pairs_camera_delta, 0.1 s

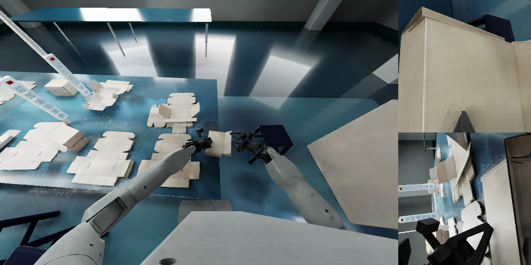R 210 37 710, -73 -38 57, 23 66 72, 90. L 83 61 777, 63 -14 76, 73 -23 -65, 0. Base. Camera 755, 0 -54 -84

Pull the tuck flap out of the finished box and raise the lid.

R: position x=-2 y=+0 z=-1 rotation rx=-0.1 ry=-1.2 rz=+0.2 grip=-1 | base forward=+0 left=+0 turn_left=+0.0
